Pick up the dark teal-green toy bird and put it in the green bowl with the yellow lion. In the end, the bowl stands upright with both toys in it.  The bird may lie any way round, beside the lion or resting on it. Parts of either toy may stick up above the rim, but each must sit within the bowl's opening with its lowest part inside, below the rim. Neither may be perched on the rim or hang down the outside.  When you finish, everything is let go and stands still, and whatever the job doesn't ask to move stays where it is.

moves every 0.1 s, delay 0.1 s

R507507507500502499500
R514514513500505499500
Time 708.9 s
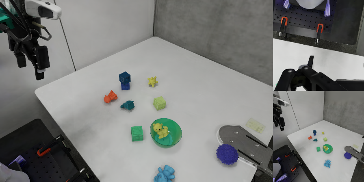C543 R423577347480596481417494556088e379488259

R529527527500512498500
R542539537500518497500
R552548545499525496500
R556552550498529495500
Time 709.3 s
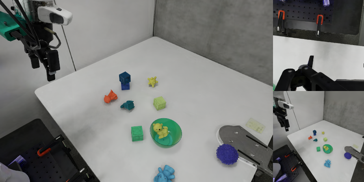C543 R430584354481597485424495565088e382485265

R558553554497533495500
R558552557498535494500
R559552558498538494500
R560552557498539493500
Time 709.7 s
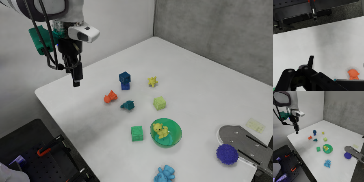C543 R445599368483598491449499586088e395481284

R560553557498540493500
R560555557499540493500
R559558556499540493500
R558560555499539493500
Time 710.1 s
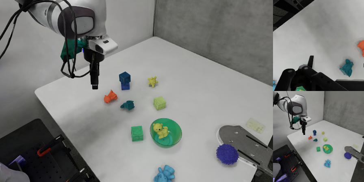C543 R461614382489599497488502599088e412483303

R557563553499537493500
R556566552500535493500
R553568550500532494500
R550570548500528494500
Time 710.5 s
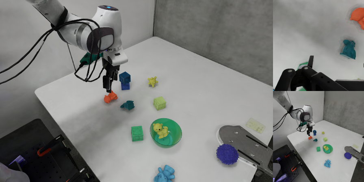C543 R476632395495600500526502597088e428493319

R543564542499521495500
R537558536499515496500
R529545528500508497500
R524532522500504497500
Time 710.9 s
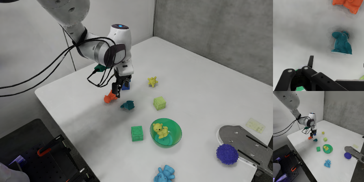C543 R485651405498600500545502589088e438506332

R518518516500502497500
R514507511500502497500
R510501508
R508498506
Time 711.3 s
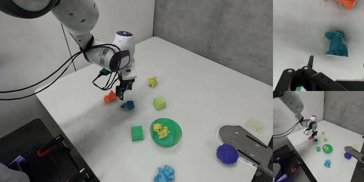C543 R489657408498600500548501588088e441513337

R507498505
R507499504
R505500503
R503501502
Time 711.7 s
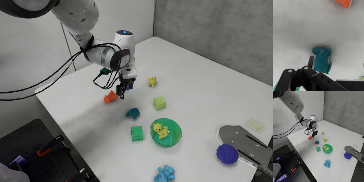C543 R490657409499600500548500588088e441513338

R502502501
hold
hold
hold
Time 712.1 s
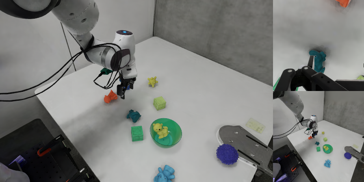C543 R490657409500600499548500588088e441513338

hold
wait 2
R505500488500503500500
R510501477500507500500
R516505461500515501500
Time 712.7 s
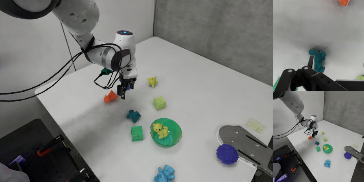C543 R492657409501600499549500587088e441514338

R518507449501521501500
R513521453501520502500
R507533461502517502500
R499542477502511502500
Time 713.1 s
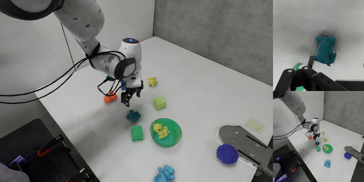C543 R499662396502600498563500577088e444514337

R494548489502506502500
R493546497501504502500
R495540501501503502500
R498529504502502502500
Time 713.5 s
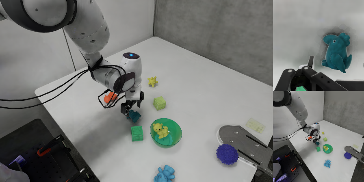C543 R498675391501600498567501574088e447521339

R499520506502502501500
R499511506502502501500
R499504505
R498501504
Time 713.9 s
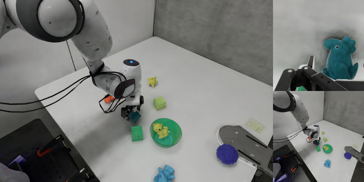C543 R499681391501600498568500574088e449526341

R497499504
R497500503
R496500502
R497500502
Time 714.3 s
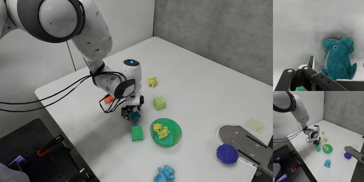C543 R499681392501600499569500572088e449526341

R497500501
hold
hold
hold
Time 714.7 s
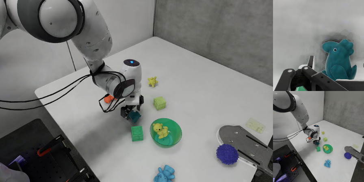C543 R498681392500600500569500572088e449526341

hold
hold
R500500499500500501460
R500500499500500501460
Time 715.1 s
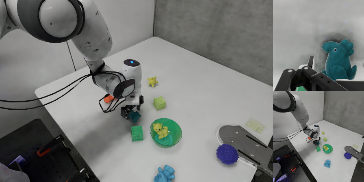C543 R498681392500600500569500572086e449526341

R500500499500500501460
R500499499500500501460
R500499499500500501460
R500499499500500500460
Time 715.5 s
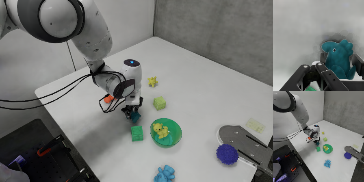C543 R498681392500600500569500573049e449526341

R500499499500500500460
R500499499500500500460
R500499499500500500460
R500499499500500500460
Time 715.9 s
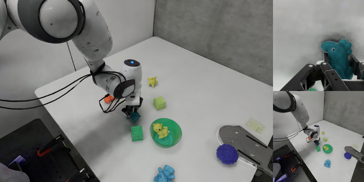C543 R498681392500600500569500573041e449526341

R500487499
R500475499
R499452499
R497432497
R498416492
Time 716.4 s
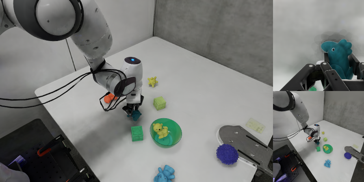C543 R500676394501600501569499573041e448523339

R499408486
R511418470
R523433456
R536458442
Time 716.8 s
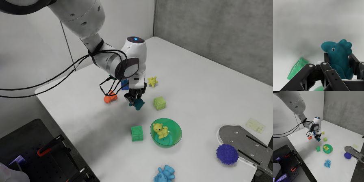C543 R504653393501600501568498573041e443509332

R544478436
R548492435
R549498439
R549504444
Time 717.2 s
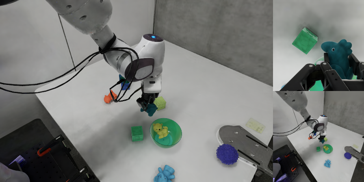C543 R519646374501600501569499573041e446504323

R550509449
R546515459
R542521467
R532521479
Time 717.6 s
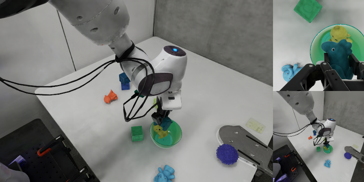C543 R533648356501600501569499572040e452506317

R524519488
R515512497
R510506502
R506501504
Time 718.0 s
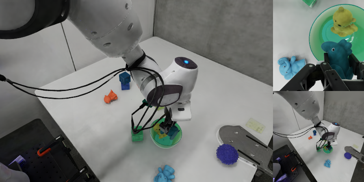C543 R539653351500600501569499573040e457511316

R505499504
R504499503
R503500503
R502500502
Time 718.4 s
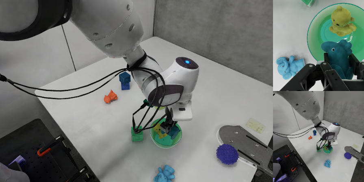C543 R540653351500600501569499573040e457511316

R501501501
hold
hold
hold
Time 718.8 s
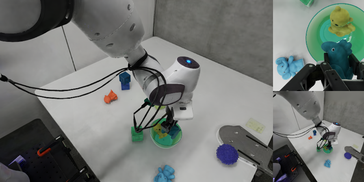C543 R540653352500600501569500573040e458512317

hold
hold
hold
hold
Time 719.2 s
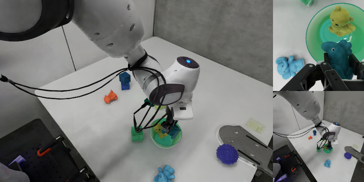C543 R540653352500600500569500573040e458513318

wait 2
R501510503
R503520505
R504531506
R505538506
R506539505
R507537505
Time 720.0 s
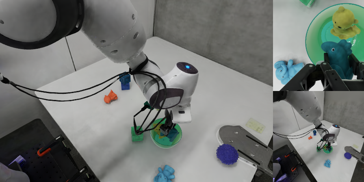C543 R539660352498600499569502572040e460516319

R508531505
R508526506501500497490
R507519506502500497490
R507514507502500497490
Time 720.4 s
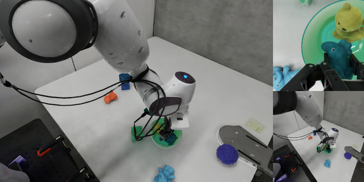C543 R540669352497600498569503572040e463522321

R506509506502500497490
R506505505502500497490
R505503505502500498490
R505503504502500498490
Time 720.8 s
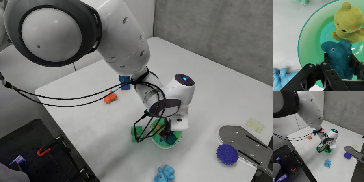C543 R540671352498600498569503572040e464525322

R504503504502500498490
R504503504
R503503503
R502502502
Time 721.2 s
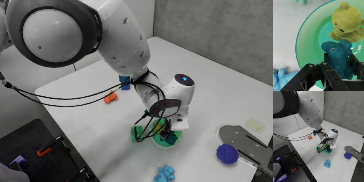C543 R541672353499600499569502572040e464525322

R501501501
hold
hold
hold
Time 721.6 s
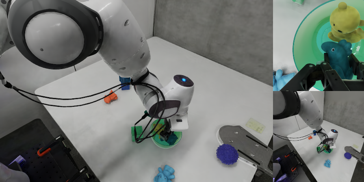C543 R541672353500600500569500572040e465525322

R500499500500500500519
R500499500500500500519
R500499500500500500519
R500499500500500500512
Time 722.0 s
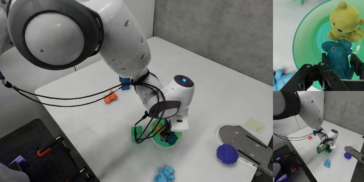C543 R541672353500600500569500572052e465525322

hold
R499499500
R499489500
R499479500
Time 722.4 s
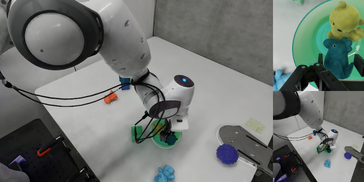C543 R542672353500600500569500572059e465525321

R499461499
R497445498
R492433496
R488428493498500502500
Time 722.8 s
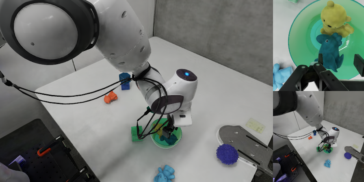C543 R545664355502600502569497572059e463521320

R484433491497499503500
R482441489497499503500
R482457489496499503500
R482469489496499502500
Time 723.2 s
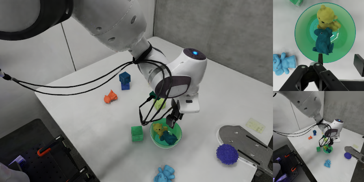C543 R546645356502600503569496572059e457511317

R484483489496499502500
R485491489496499502500
R486496489496500502500
R487496489496500502500
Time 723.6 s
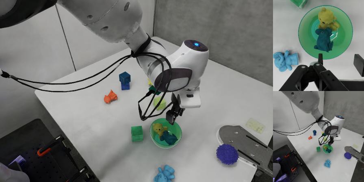C543 R545640356502600503569496572059e454507316

R488496490496500502500
R489495491496500502500
R490495493496500501500
R493495495
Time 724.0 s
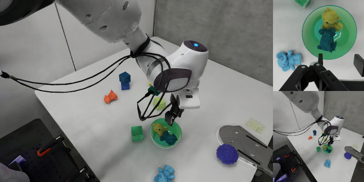C543 R543640354500600502569499573059e453507316

R495497497
R498499498
hold
hold
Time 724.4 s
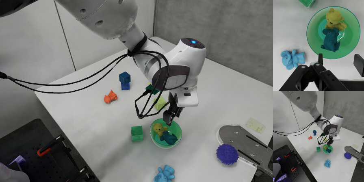C543 R541639353500600500569500573059e452505316

R502501501
R502501501
R502501502
R502501502
R502501502
R502501502
R502501502
R502501502501499500529
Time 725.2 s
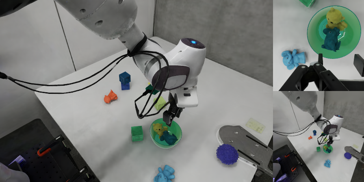C543 R541639353500600499569500572059e452505316

R502501502501499500529
R502501502501499500525
R502501501501499500516
R502501501501499500506
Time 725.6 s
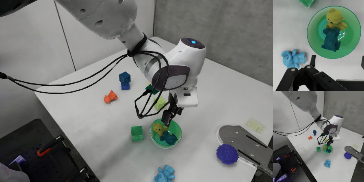C543 R541639353500600499569500572088e452505316

R502501501
R502501500
R502501500
R501502500
R501502500
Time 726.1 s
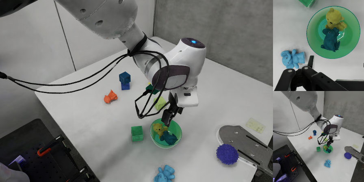C543 R541639353500600500569500573087e452505316

hold
hold
hold
hold
